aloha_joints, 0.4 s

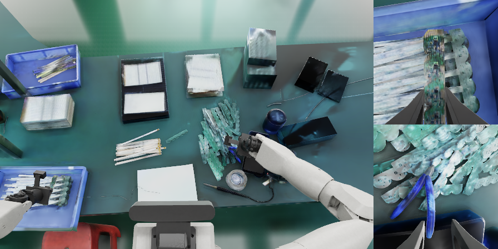R joints -63 -64 91 100 -20 -39 28, 585 -301 108, 39 12 -92, 90 -25 35, 29. L joints 32 102 -79 -107 85 15 1, 372 592 114, 47 -7 -88, -16 -99 -1, 22. Camera 32 -32 1368, 47 0 -88, -1 -100 0
[0.553, 1.789, -1.373, -1.860, 1.490, 0.255, 0.025, 0.24, -1.095, -1.121, 1.586, 1.753, -0.343, -0.674, 0.482, 0.32]

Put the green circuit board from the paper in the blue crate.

[0.554, 1.784, -1.388, -1.749, 1.531, 0.235, 0.066, 0.18, -1.082, -1.123, 1.592, 1.752, -0.341, -0.677, 0.486, 0.33]
